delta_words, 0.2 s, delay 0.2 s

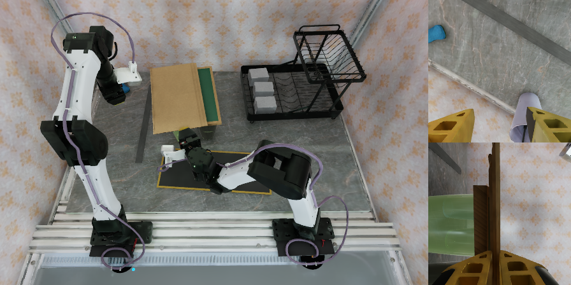R -106 694 444, -40 4 92, -3 -100 3, 7. L -339 622 545, -12 97 20, 47 23 -85, 46. Camera 854, 0 87 49, 100 0 0

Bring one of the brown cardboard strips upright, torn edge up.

R left 1 down 3 near 3 tipaway 1 cw 1 tipleft 1 close 5 L right 19 down 14 away 12 ccw 3 tipright 7 open 1
